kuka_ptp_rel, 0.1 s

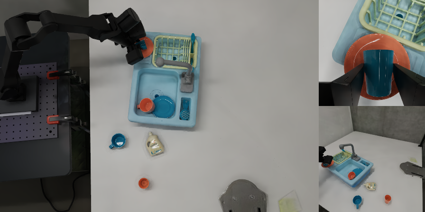R joints 21 126 79 -14 4 7, 472 171 138, 48 11 -87, 23 -97 0, 34. Camera 519 -348 1207, 1 24 -97, 100 -8 -1

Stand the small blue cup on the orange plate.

PTP_REL {A1 0.02, A2 0.08, A3 0.10, A4 -0.15, A5 -0.04, A6 -0.01}
GRIP(49.2)
